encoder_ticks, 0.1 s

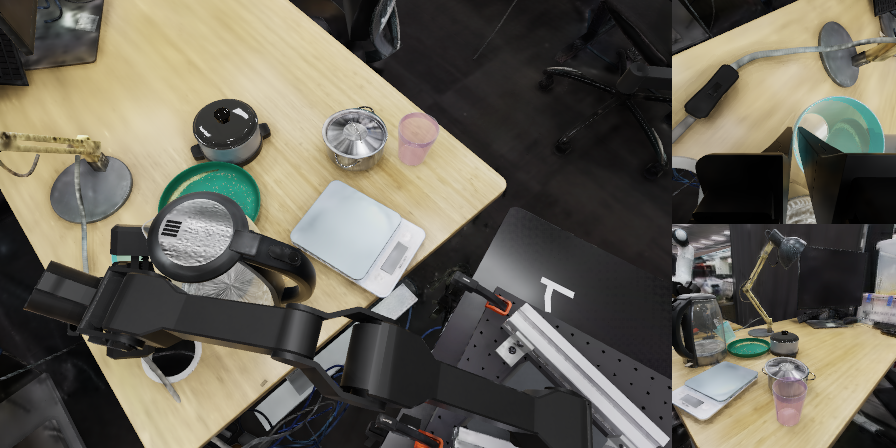R joints 37 151 134 -38 26 -23, 545 319 64, 66 -4 -75, 58 -60 55, 4. Camera 169 228 698, 35 -29 -89, -64 -77 0
2471,3770,3572,1611,2340,1787,4

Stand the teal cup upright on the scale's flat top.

2471,3769,3570,1613,2340,1787,0
